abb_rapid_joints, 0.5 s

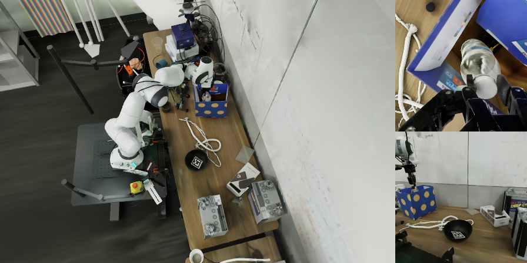R joints 41 35 -1 -94 -3 129 94, 532 433 255, 2 -3 -100, 79 61 0, 30. Camera 378 -762 1980, 3 46 -89, 100 -8 0
MoveAbsJ [40.6,35.0,-1.1,-94.2,-3.3,129.3,93.9], vmax, fine, tool0;
g_MoveTo 30.4;

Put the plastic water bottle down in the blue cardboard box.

MoveAbsJ [39.2,36.3,-0.1,-96.1,-1.4,132.8,92.7], vmax, fine, tool0;
g_MoveTo 0.1;
